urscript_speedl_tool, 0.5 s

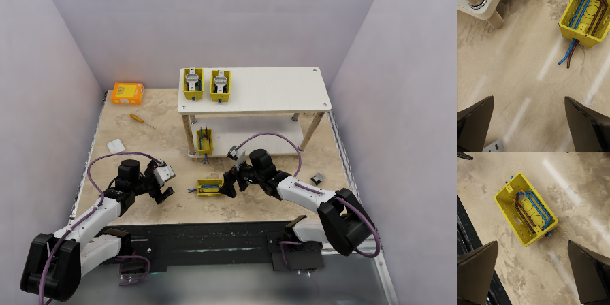R 19 897 384, -80 54 26, 50 36 79, 85. L -211 908 391, 65 56 51, 51 17 -84, 86. Camera 983, 2 87 50, 100 -3 0

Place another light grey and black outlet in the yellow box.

speedl(in_tool([-0.020, 0.011, -0.010, 0.24, 0.14, -0.32]), a=5) # right
rq_move(1) # right
speedl(in_tool([-0.015, -0.058, -0.057, 0.46, -0.40, 0.03]), a=5) # left
rq_move(1) # left
